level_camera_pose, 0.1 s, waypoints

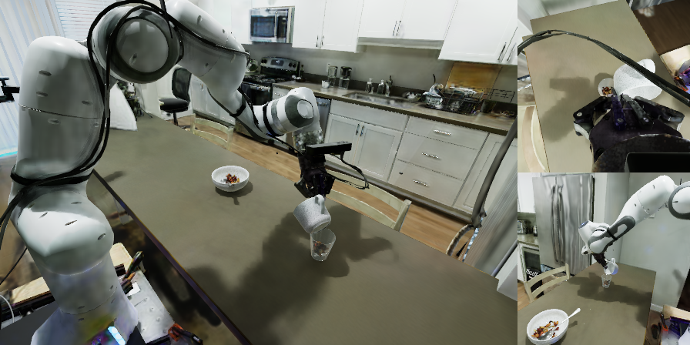R 190 445 600, 19 84 -51, -91 -4 -41, 9. Camera 617, 1 49 87, 100 -2 0
R548611400519584449409496459009

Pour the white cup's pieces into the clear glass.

R541611402512594467409497458000
